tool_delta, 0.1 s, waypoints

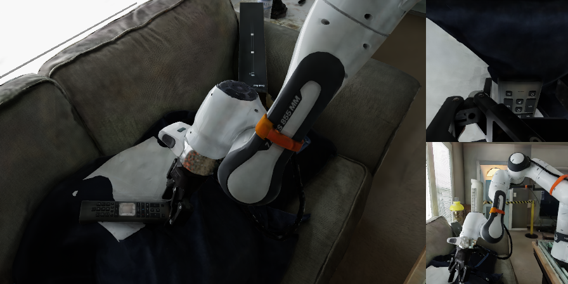R -100 671 396, -41 90 -14, 17 -8 -98, 75. Camera 818, 0 74 67, 100 0 0

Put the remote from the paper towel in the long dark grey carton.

R497497512500500500501
